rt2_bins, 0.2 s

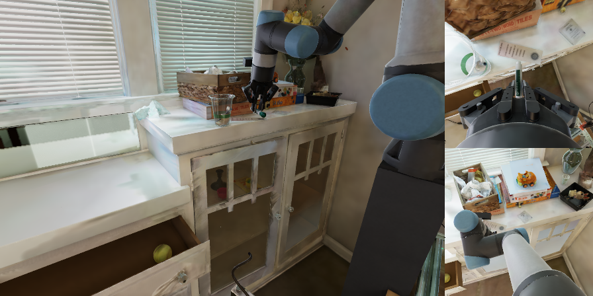R 480 5 461, 21 -16 -96, -53 -85 3, 16. Camera -3 688 637, 64 -67 -38, -72 -70 0

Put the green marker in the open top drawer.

0 112 191 85 135 140 168 255
